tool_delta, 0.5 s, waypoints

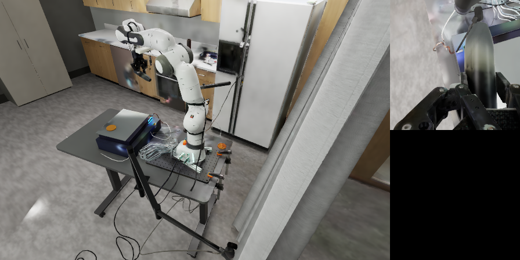R -376 579 1393, 16 97 -18, -56 -6 -82, 39. Camera 1027, 0 61 79, 100 0 0

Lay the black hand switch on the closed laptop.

R433615665498526462461
